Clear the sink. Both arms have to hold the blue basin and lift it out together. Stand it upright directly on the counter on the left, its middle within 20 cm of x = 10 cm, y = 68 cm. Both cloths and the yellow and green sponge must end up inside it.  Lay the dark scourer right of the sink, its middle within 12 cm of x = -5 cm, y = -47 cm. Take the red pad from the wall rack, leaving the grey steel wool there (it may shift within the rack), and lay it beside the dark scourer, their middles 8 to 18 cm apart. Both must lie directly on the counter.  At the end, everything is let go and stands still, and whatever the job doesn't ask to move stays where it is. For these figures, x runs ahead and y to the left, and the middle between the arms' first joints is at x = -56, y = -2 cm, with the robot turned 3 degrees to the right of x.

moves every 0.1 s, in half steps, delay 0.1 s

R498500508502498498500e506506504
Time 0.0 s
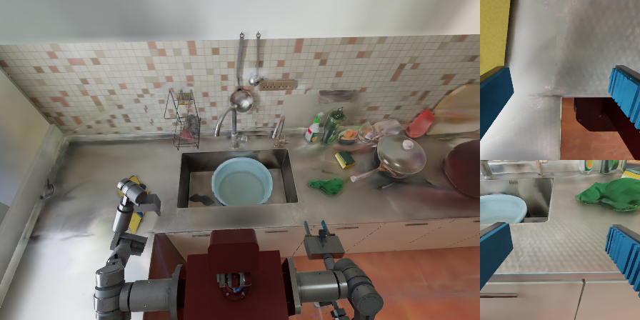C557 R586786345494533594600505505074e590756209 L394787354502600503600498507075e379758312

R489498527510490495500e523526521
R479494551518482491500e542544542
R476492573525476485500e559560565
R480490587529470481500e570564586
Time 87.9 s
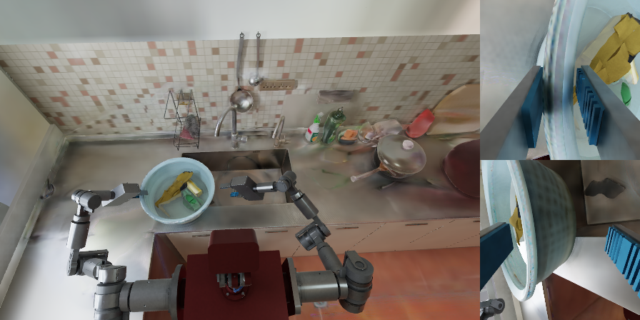C557 R488775379419555520551583480074e587762321 L385778376544579543581445519023e350750289

R608494501468512546500e564554431
R614486508476516545500e560546431
R612486512482518539500e551536434
R601486513488516531500e543526444
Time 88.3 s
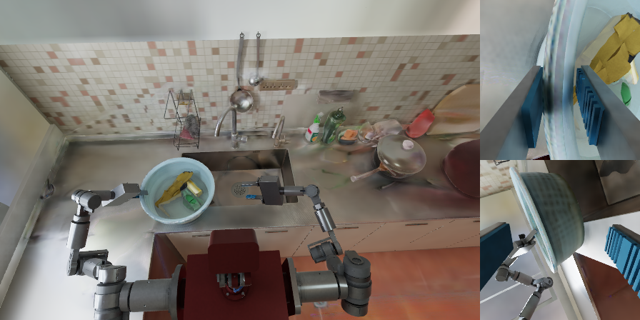C557 R511772380407530522519590460074e599772308 L385778376544579543581445519023e350750289

R580490508493514522500e530516457
R548494504497508512500e517510473
R518500501e506504490
hold
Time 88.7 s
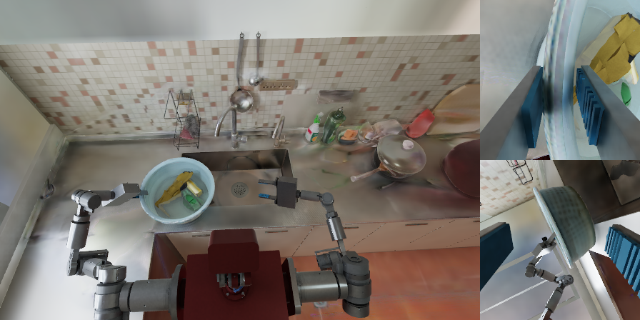C557 R523771381406521527507590456074e604775301 L385778376544579543581445519023e350750289

hold
hold
hold
L504504506500502498524
L507506512502502496524
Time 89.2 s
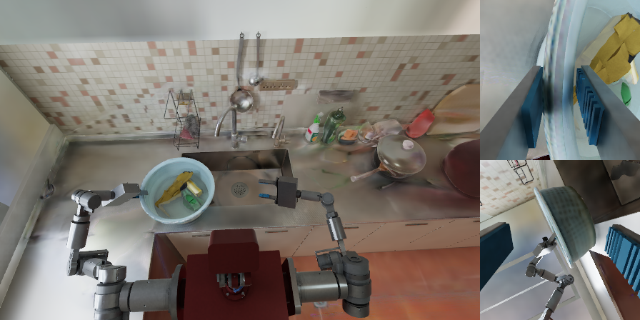C557 R523771381406521527507590456074e604775301 L386779376545579541581444519040e350750290

L492504510502502502506
L476502505500502508500
L484500503
L484500503500502504500
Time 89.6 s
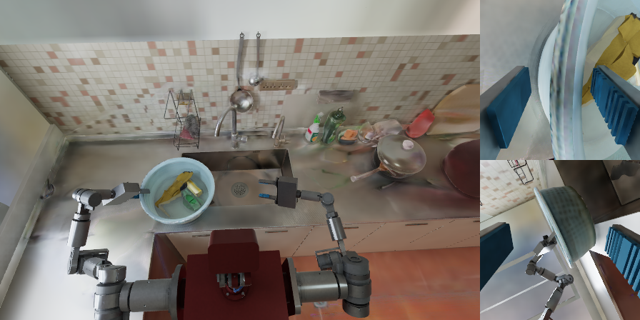C557 R523771381406521527507590456074e604775301 L384780378544580542582445518047e349749291

L474502503500504506500
L472500505500502508500
L480502503498500506500
L476502503498500506500
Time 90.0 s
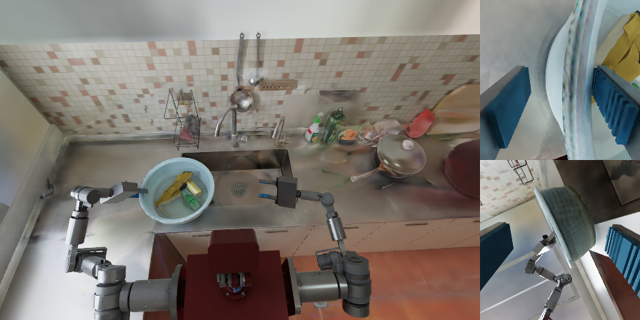C557 R523771381406521527507590456074e604775301 L381779378542581540584449515048e348747292

L470502504500500508500
L468502504500500508500
L466502502498500508500
L474502501498500506500
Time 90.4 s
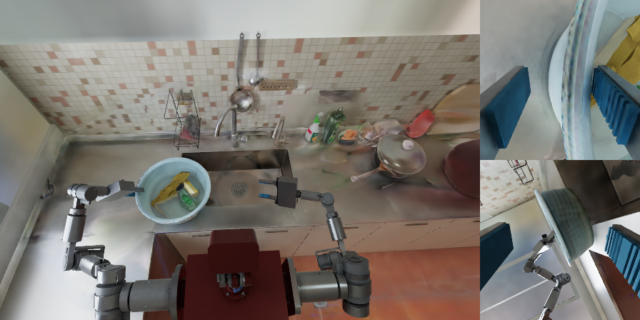C557 R523771381406521527507590456074e604775301 L375779380539583540587452514048e347745293

L476504503500500506500
L472504505500502508500
L466502504498500508500
L464502504498500508500
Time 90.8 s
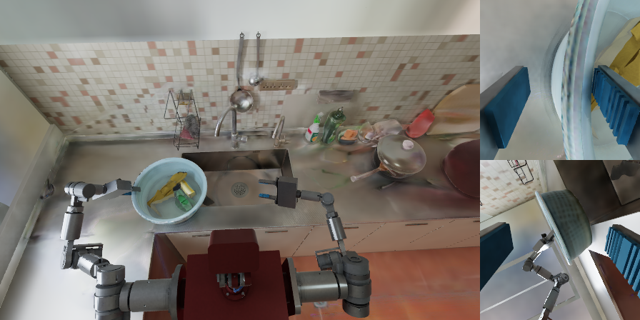C557 R523771381406521527507590456074e604775301 L371779381536585539589456512049e347742294

L466504504500502508500
L476504501500500506500
L476502501500500506500
L470504503500500508500
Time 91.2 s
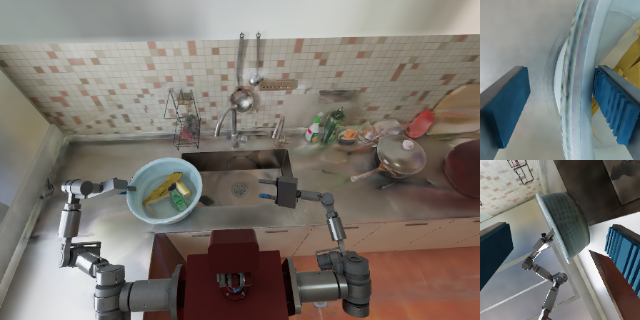C557 R523771381406521527507590456074e604775301 L366779381534586539591460510049e346740295

L466504504500500510500
L466502504500500510500
L466502504500500508500
L466504504500502508500
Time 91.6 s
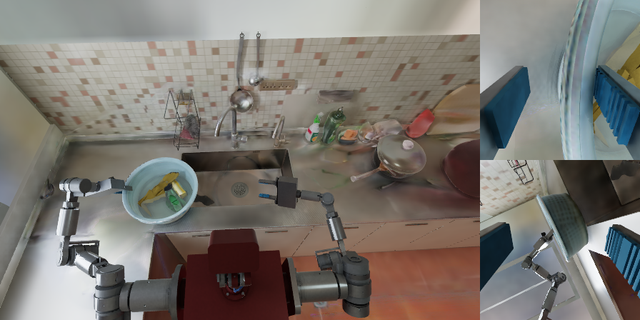C557 R523771381406521527507590456074e604775301 L359780383529588539593465509049e345738295

L474502503500500506500
L476500503500500506500
L470502503500502508500
L466502504500500508500
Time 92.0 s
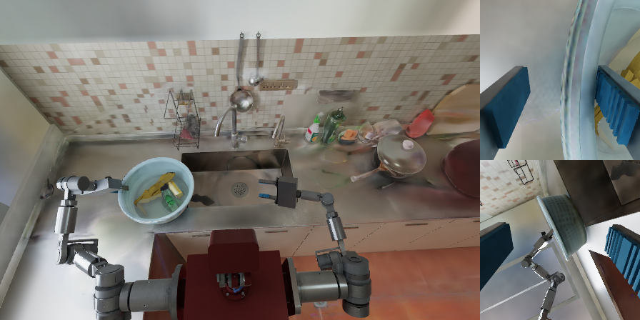C557 R523771381406521527507590456074e604775301 L355780384525589538595470508049e345736296

L466502504502500508500
L468500504502502508500
L466500502500500508500
L476500503500500506500
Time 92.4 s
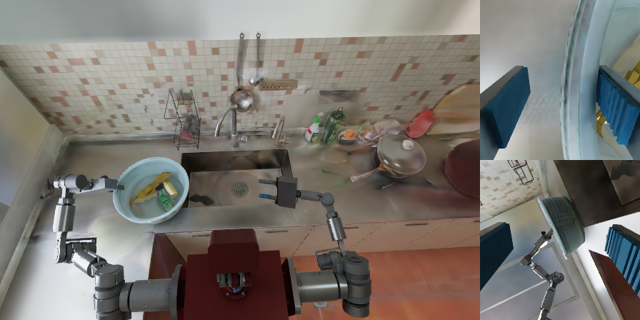C557 R523771381406521527507590456074e604775301 L348781384521590538597475506048e344734297

L476500503502500506500
L470502504502500508500
L466502504502502508500
L466500502502502508500
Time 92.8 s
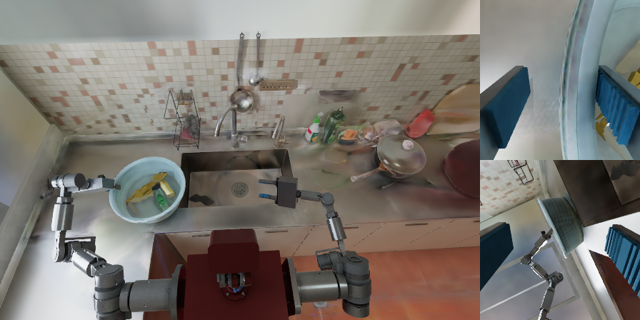C557 R523771381406521527507590456074e604775301 L343781386518590540597478505049e344733297

L466500502502502508500
L466502504502502508500
L476500503502502506500
L474500503502502508500
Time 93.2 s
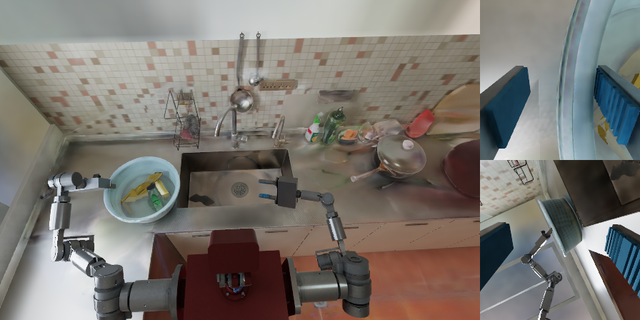C557 R523771381406521527507590456074e604775301 L338781387514590541598483504048e344731298

L470500503502502508500
L466502504502502508500
L464502504502502508500
L468500502504504508500
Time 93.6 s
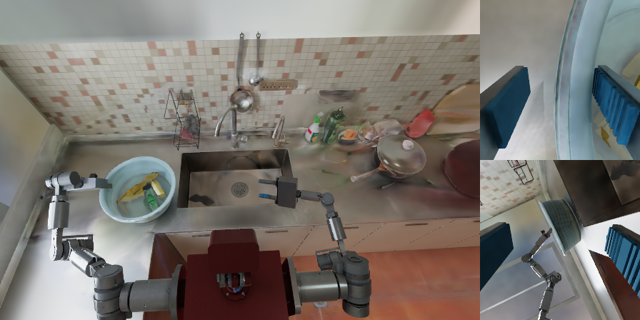C557 R523771381406521527507590456074e604775301 L332781388511590542599487502048e344730298

L468500502504504508500
L474500503502502506500
L474500503502502506500
L470502503502502508500
